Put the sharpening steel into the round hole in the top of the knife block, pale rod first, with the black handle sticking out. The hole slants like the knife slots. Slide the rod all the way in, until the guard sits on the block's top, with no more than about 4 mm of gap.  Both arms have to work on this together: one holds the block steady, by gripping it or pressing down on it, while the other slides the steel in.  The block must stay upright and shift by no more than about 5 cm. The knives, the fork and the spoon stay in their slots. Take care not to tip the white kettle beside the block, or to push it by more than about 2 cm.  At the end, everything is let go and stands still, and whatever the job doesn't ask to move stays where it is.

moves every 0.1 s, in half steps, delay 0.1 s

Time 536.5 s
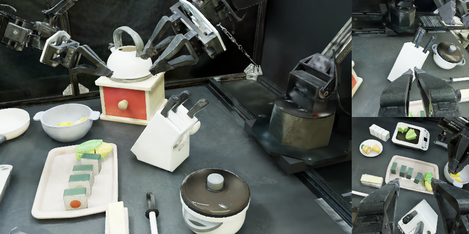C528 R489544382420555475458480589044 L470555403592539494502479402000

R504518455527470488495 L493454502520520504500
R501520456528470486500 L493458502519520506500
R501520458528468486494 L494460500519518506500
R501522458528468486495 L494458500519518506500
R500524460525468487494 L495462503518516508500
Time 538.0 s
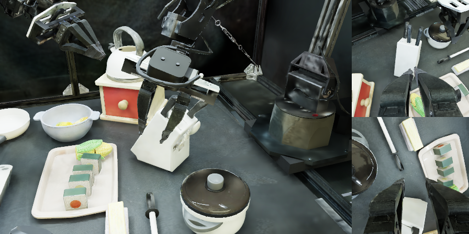C528 R491570364472594480404474512030 L467547403583552482480498402000

R501538477511466478500 L500494500
R500536481509468480500 L500496500
R499530485506472481500 L500496500
R497522489503478484500 L500496500
R494508492501488492500 L500496500
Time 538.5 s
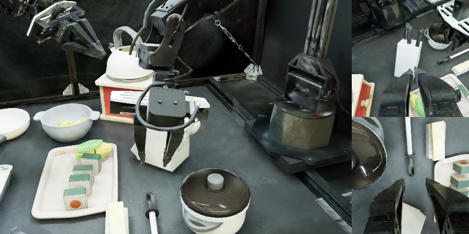C528 R492581361493598484402490485030 L467547403583552482480498402000

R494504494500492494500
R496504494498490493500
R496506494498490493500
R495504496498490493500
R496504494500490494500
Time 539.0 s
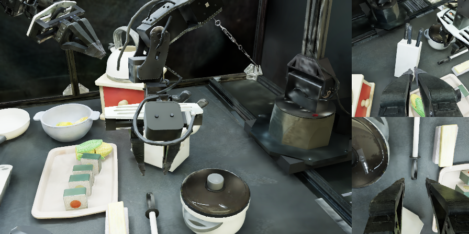C528 R492584360500599485403497477030 L467547403583552482480498402000

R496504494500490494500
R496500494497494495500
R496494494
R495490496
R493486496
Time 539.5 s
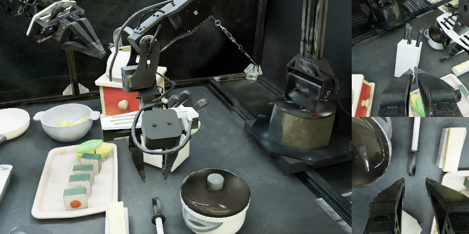C528 R492587360505599486404501473030 L467546403583552482480498402000

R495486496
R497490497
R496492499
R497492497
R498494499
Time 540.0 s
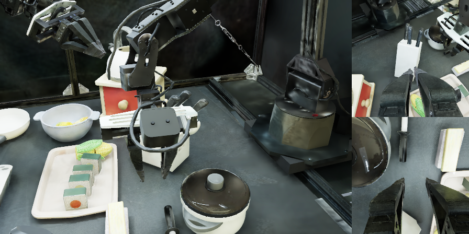C528 R492586360505599485404501473030 L467546403583552482480498402000

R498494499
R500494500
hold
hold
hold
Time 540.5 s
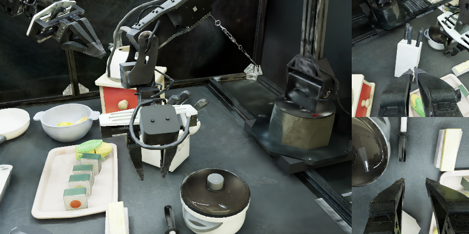C528 R492585360504599485404500473030 L467546403583552482480498402000

hold
R507504483504502487492
R515506467507506473492
R521520461508508469495
R525528462507504473500
R521528469505502478500
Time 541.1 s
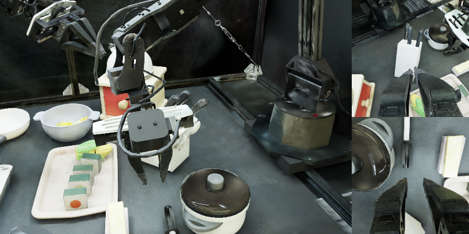C528 R493586355517598487404514477022 L467546403583552482480498402000

R516524478505502485500
R513524485504502489500
R512524489504502489500
R510526489504500489500
R509526490503500490500
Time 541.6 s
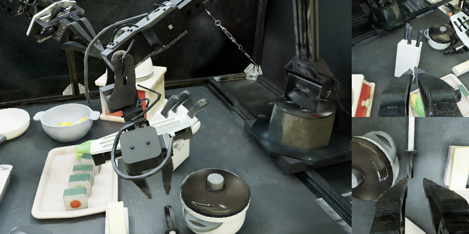C528 R494589352525596489405522479022 L467546403583552482480498402000

R511526491503502490500
R511522491502502492500
R509516492502500494500
R508512494
R508510494
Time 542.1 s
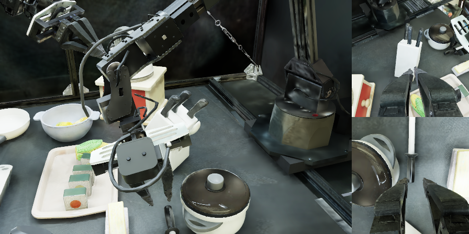C528 R495592352528595489405525480022 L467546403583552482480498402000

R506510494
R506510494
R506506496
R504504499
hold
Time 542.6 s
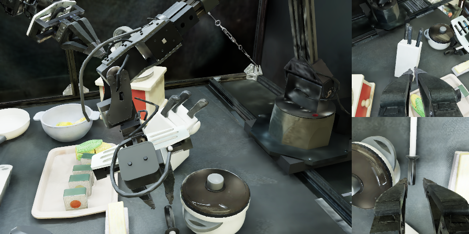C528 R496593351529595489406526480022 L467546403583552482480498402000

hold
R504508499501504498500
R504512499
R507516498501506498500
R510518501503506499500
R512516502
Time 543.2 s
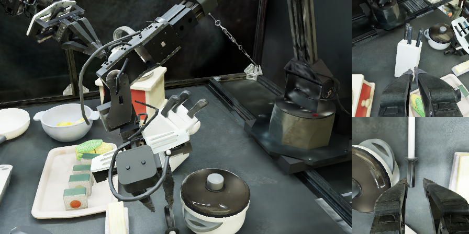C528 R496594350529595489405527483022 L467546403583552482480498402000

R512518502501502498500
R512520502501504498500
R511520504
R512520502503504499500
R512518502
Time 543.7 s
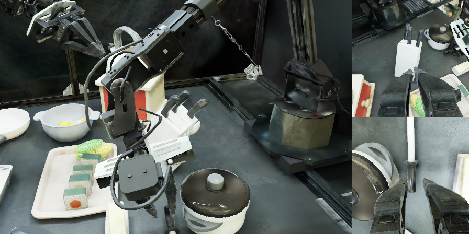C528 R497597350528595488405527486022 L467546403583552482480498402000

R514518502
R511520504
R511520504
R512522502
R512518502
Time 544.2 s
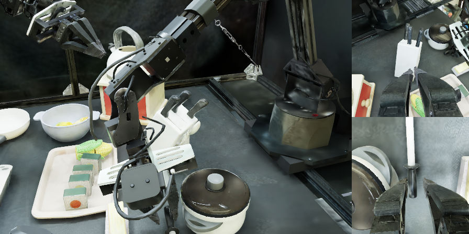C528 R498601349528595488405527487022 L467546403583552482480498402000

R514518502
R511518504
R513520504
R514520502
R500500500500500500500
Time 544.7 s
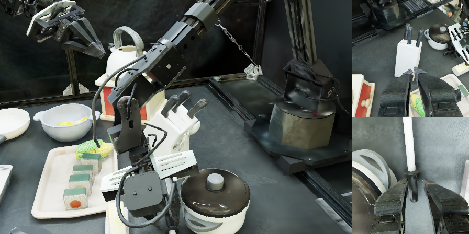C528 R498603349528595488404526487021 L467546403583552482480498402000

hold
hold
hold
R502500501500500500479
R501500503500500500479
R501500503500500500488
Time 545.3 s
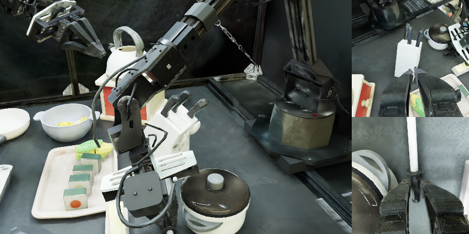C528 R498603349528595488404526487013 L467546403583552482480498402000

R501500503500500500488
R501500503500500500488
R499468502
R501440503501504498490
R497436501
R492424499496512499490
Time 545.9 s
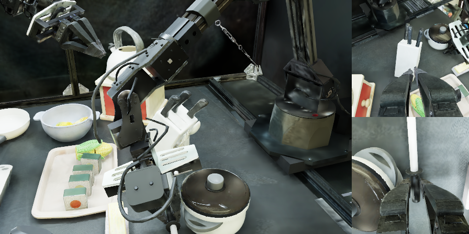C528 R500598350530595489405529488013 L467546403583552482480498402000

R492416499496518494490
R490430499495516496490
R491430503494524492490
R492420504494534486490
R494408506493540483490
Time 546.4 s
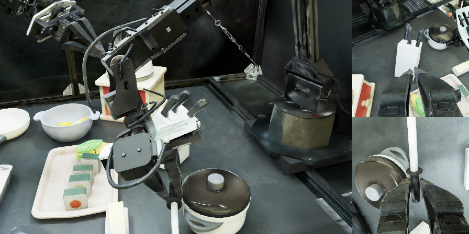C528 R501583350538591481408539506013 L467546403583552482480498402000

R493406508493540483490
R495410509494540481490
R497414510492540480490
R500416513492542480490
R502418513492542480490
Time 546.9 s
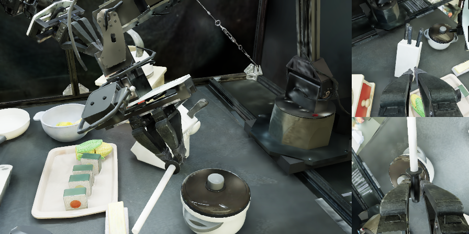C528 R502569352545583468421554529013 L467546403583552482480498402000

R503422516492540480490
R505424516492540480490
R506428519490540480490
R512436521490540478490
R513440523490540478490
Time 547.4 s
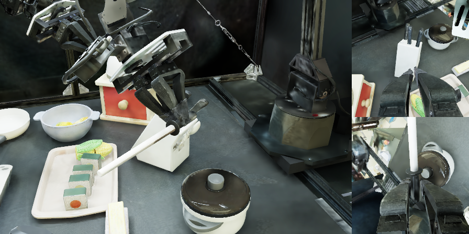C528 R503555355545574450444567548013 L467546403583552482480498402000

R515442526490538478490
R515444526490538478490
R517446526489538475490
R518450529489540475490
R518454529489540475490
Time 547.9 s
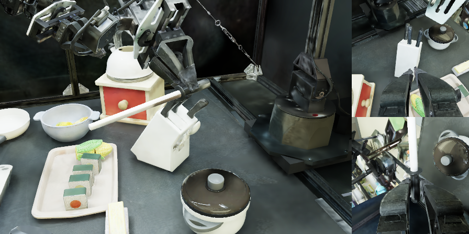C528 R507544361541562433474578557013 L467546403583552482480498402000

R517458531489538475490
R517460531488538477490
R519462531487538477490
R519464531487538477490
R519468533487538475490
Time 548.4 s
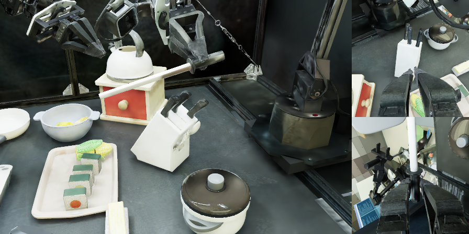C528 R511536368530549418507584553013 L467546403583552482480498402000

R517470533487540475490
R517474533487538475490
R519476533485538474490
R518480535485538474490
R516482535485538476490
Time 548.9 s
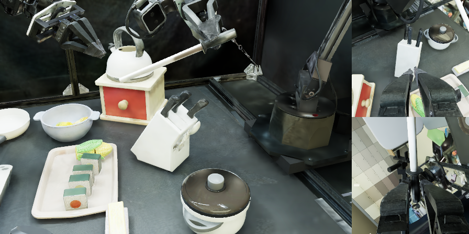C528 R516531375513538408538583540013 L467546403583552482480498402000

R515486532485538476490
R514490534483538475490
R512492533483536475490
R510494533483536474490
R509498530481538473490
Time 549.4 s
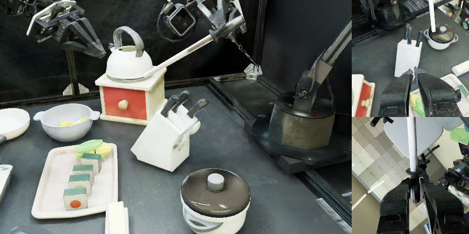C528 R520530382493527404562576517013 L467546403583552482480498402000

R509500530481538475490
R505504529481536475490 L525514493
R504506527483536475490 L550528487
R503506518486524485490 L547528486
R501508517487522487490 L550540482
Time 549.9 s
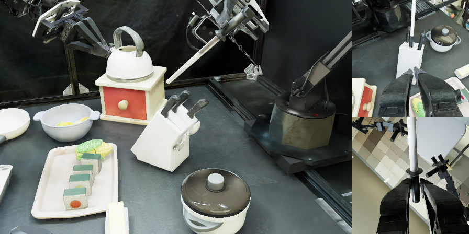C528 R522531387472520406576565491013 L472547402584551483480500402000

R499508516486522485490 L549542491
R497508516486524485490 L549544491
R496506511489516490490 L534536492
R497506510490512493490 L530532491
R497506510492510493490 L527528494
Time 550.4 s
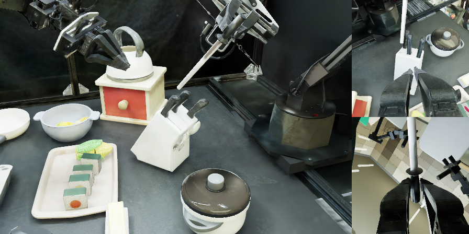C528 R523533389462517409579557478013 L480552400584551483480500402000

R497506510492510493490 L527530496
R495506509493508496490 L525528493
R495506509493508496490 L523528495
R495504509493508496490 L520526496
R495504509493508496490 L520526496
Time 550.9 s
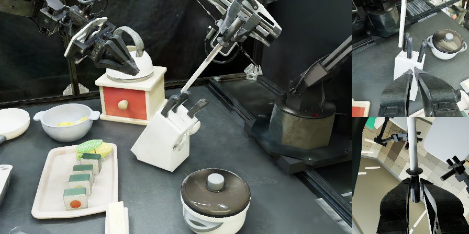C528 R523534390458516411580554472013 L484554399584551483480500402000

R495504509493508496490 L520526496
R495504509495506496490 L516524497
R496502507494504498490 L509520497
R496502507 L507518498
R496500507 L504518499
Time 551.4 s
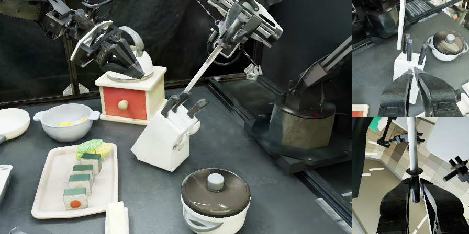C528 R523534390456516412580552470013 L486555399584551483480500402000

R496500507 L504518499
R496500505 L504518499
L504514499
L503508499
hold
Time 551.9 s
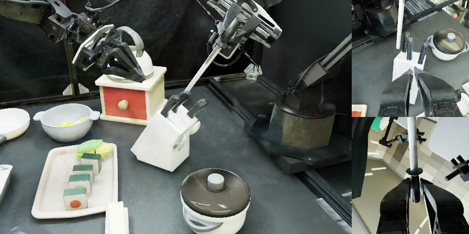C528 R523535391455515412580551468013 L486557399584552482480499402000

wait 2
R496504501 L520514496
R491510501498498499490 L539524491
R491512501 L549534486
R492512498 L549534484
R492512498499498497490 L540532488
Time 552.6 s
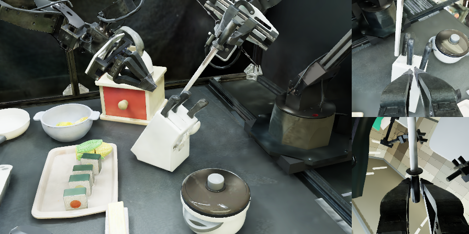C528 R521536392455514412580551467013 L493563397583552482480498402000

R494510498 L532530493
R497508497498498499490 L520520498
R499506496 L511518497
R499504496 L506516500
R499504496 L505518497
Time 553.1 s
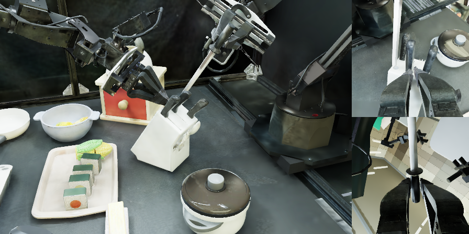C528 R520537392455513412580550466013 L498569396583552482480498402000

R499504496 L503514499
R501504496 L501514496
R501502496 L499518497
R501502496 L496522499
R501500496 L496526499
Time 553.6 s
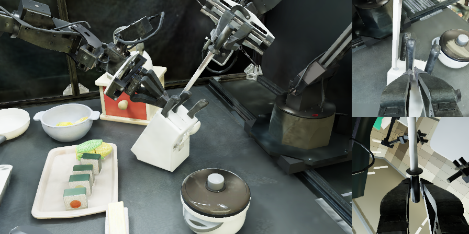C528 R520538392455513412580550466013 L499570396584551482480499402000

L494526498
L492526498
L492526498
L492526498
L490526497
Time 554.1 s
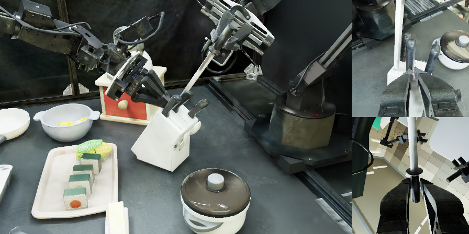C528 R520538392456513411580550467013 L499570396585550482480499402000

L490526497
L492524498
L492524498
L492524498
L492524498
L492524498
L492524499
R498506499497498497490 L492524499
R498510499497496495490 L492524499
R493512502499500496490 L492522499
R491512503503502497490 L492522499
R489510507503504497490 L492522499
R492510506 L492522499
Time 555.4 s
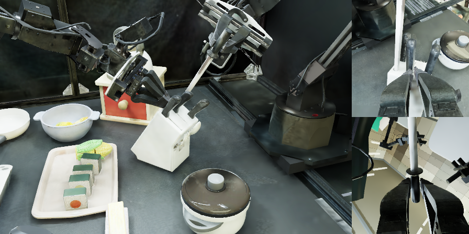C528 R519540392456514411581548467013 L499570396585550482480499402000

R494512506 L492522499
R494514504 L492522499
R495516503499500502490 L492522499
R497518503499498504490 L492522499
R497518501 L492522499
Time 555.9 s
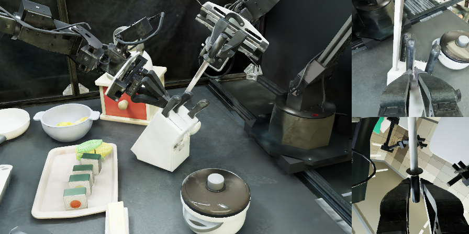C528 R517543393455514412581548467013 L499570396585550482480499402000

R495516503 L492522499
R495516503 L492522499
R495516503 L492522499
R495516503 L492522499
R495518503 L492522499
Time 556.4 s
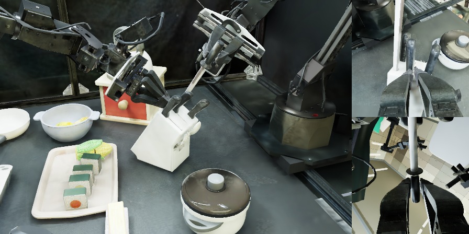C528 R516546394456514412581548467013 L499570396585550482480499402000

R493516502 L492522499
R495516503 L492522499
R495516503 L492522499
R494516504 L492522499
R495516503 L492522499
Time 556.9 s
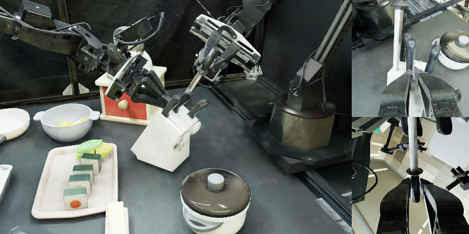C528 R515549395456514411581548467013 L499570396585550482480499402000

R495514503 L492522499
R495514503 L492522499
R495514503 L492522499
R493514502 L492522499
R492514504 L492522499
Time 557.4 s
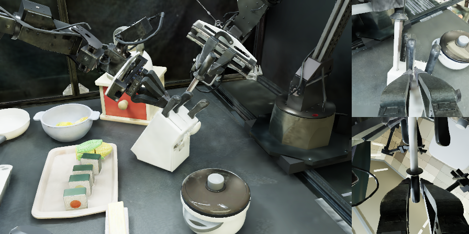C528 R513552396455514412581548467013 L499570396585550482480499402000

R492516504 L492522499
R492516504 L492522499
R492516504 L492522499
R494514504 L492522499
R494514504 L492522499
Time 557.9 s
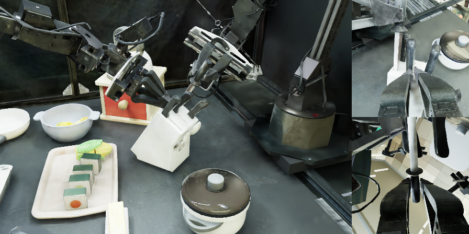C528 R512555396455513412581548466013 L499570396585550482480499402000

R494516504 L492522499
R494514504 L492522499
R494512504 L492522499
R494514504 L492522499
R492514504 L492522499
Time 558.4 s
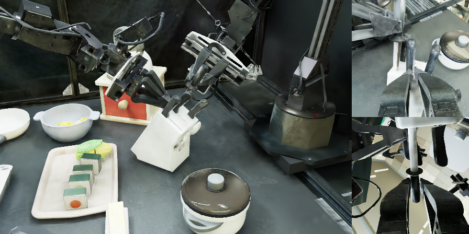C528 R510558397455513412581548466013 L499570396585550482480499402000

R492514504 L492522499
R492514504 L492522499
R494516504 L492522499
R494516504 L492522499
R492514504 L492522499
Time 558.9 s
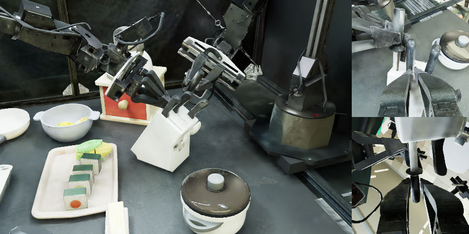C528 R509561398455513412581548466013 L499570396585550482480499402000

R492514504 L492522499
R492514504 L492522499
R495512503 L492522499
R495512503 L492522499
R495514503 L492522499
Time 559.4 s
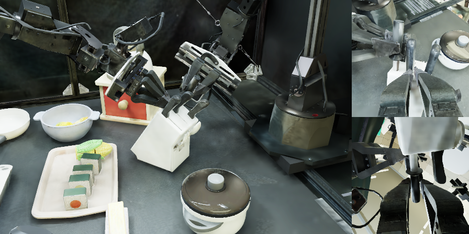C528 R507564399455513412581548466013 L499570396585550482480499402000

R494514504 L492522499
R494514504 L492522499
R494514504 L492522499
R494514504 L492522499
R494516504 L492522499
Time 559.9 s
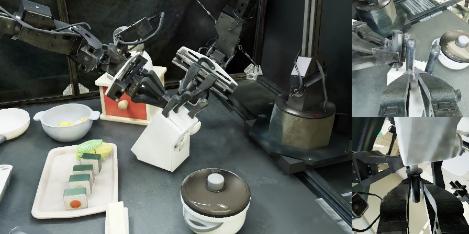C528 R505567400455513411581548466013 L499570396585550482480499402000

R495514503 L492522499
R495514503 L492522499
R492514504 L492522499
R495514503 L492522499
R500500500500500500490 L492522499
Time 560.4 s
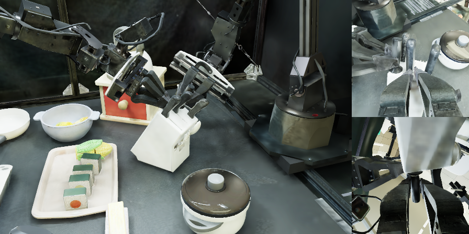C528 R504569401457511411581548467013 L499570396585550482480499402000

R500500500 L492522499
L492522499
L492522499
R500500500502500501514 L492522499
R500500500502500501512 L492522499
R500500500502500501509 L492522499
L492522499
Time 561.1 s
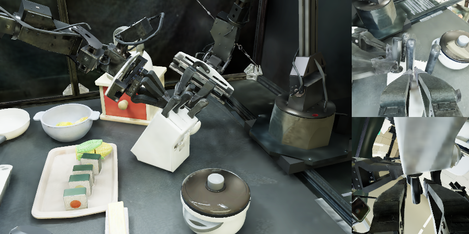C528 R504570401456512411581548467023 L499570396585550482480499402000

L492522499
L492522499
R507496511 L494516498
R510494520 L496508499
R516486537 L494494498
R515482545 L494482500
R516480543 L494474500
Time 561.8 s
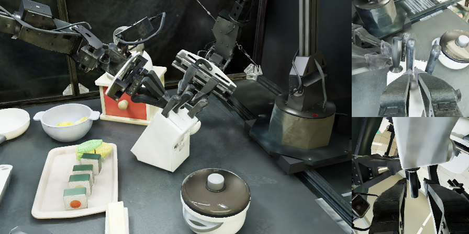C528 R507568405457512410582547467023 L499570396584552482481497402000

R510488528 L494474500
R510474528 L484456503
R512458533 L475434507
R508464528 L477438507
R503482518 L484450510502498494500
